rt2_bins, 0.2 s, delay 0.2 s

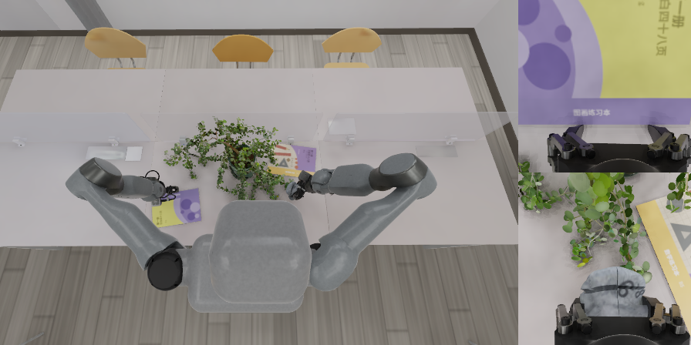R 358 -219 83, 13 26 -96, 89 -46 0, 70. L 376 454 6, 21 4 -98, -16 99 0, 89. Camera 12 -38 1338, 33 0 -94, -1 -100 0

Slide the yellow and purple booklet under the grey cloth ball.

0 128 128 128 128 128 128 74 126 133 144 127 128 137 0
